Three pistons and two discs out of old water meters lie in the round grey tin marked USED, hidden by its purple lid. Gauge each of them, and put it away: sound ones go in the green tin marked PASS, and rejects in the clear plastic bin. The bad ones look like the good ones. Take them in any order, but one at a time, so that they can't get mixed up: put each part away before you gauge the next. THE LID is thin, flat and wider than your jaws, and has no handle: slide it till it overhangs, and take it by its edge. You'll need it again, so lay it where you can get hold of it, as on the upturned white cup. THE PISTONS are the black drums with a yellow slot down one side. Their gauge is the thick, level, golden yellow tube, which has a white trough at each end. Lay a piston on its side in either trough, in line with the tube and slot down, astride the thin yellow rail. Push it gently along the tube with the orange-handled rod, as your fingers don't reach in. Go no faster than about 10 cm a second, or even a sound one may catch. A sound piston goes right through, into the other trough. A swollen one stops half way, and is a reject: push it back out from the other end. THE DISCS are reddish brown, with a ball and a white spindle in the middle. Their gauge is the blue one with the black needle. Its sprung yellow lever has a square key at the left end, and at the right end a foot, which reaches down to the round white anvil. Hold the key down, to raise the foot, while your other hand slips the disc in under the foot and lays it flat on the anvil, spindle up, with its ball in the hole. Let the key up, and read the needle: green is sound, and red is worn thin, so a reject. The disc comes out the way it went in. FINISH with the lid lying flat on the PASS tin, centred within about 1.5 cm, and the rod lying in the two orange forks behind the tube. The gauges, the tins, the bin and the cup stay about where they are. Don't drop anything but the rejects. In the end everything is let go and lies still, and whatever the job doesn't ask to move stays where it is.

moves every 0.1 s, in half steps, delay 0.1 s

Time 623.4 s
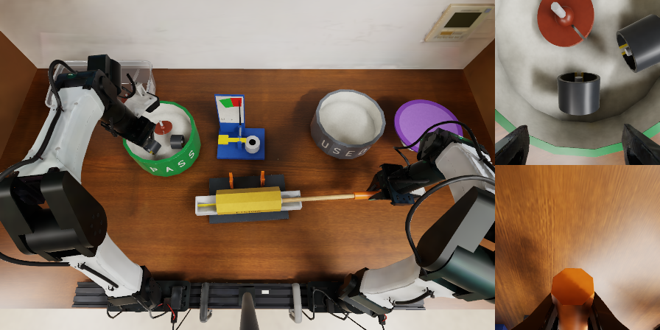C566 R581678304467594496507498400020 L426661341503599515589504455062

R488500505
R494500502
hold
hold
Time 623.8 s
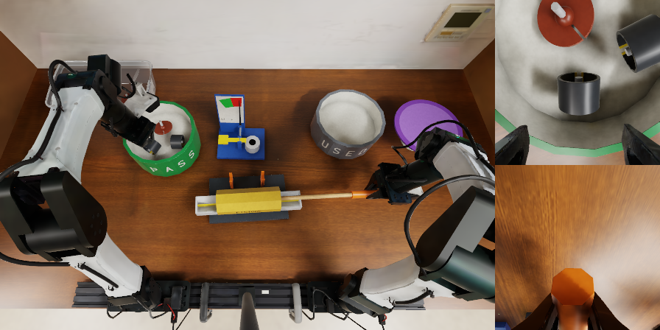C566 R580678305466594497506498400020 L426661341503599515589504455062

hold
R488500499
R476500495500502500490
R468500496
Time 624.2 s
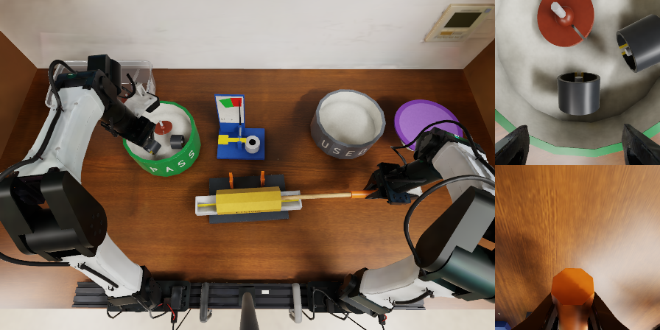C566 R579678305465594497506498400020 L426661341503599515589504455062

R468498498
R470498499
R470500497
R480500499
